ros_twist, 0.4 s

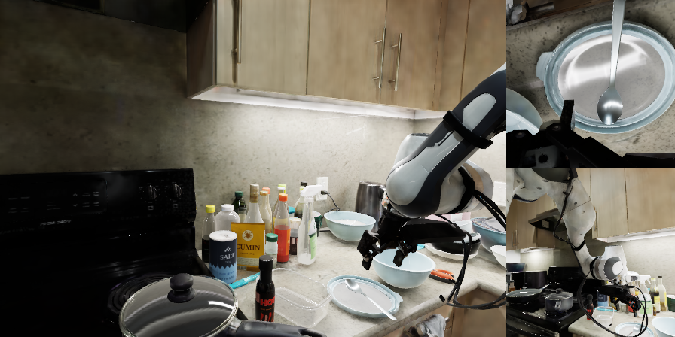R 584 -120 125, 28 -6 -96, 23 97 1, 88. Camera 169 468 436, 88 -46 -11, -46 -89 2

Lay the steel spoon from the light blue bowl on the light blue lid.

twist: {linear: {x: -0.002, y: 0.001, z: 0.002}, angular: {x: 0.00, y: 0.00, z: 0.00}}
gripper: {position: 0.088}
